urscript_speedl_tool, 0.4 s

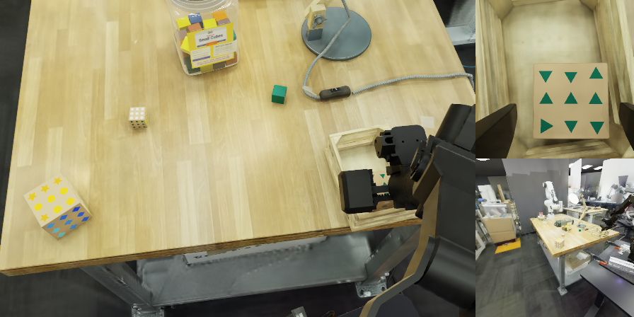R 224 668 295, -4 91 41, 100 0 9, 66. Camera 743, -2 89 46, 100 3 0

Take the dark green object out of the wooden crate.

speedl(in_tool([0.000, -0.001, 0.016, 0.00, 0.00, 0.00]), a=5)
rq_move(57)
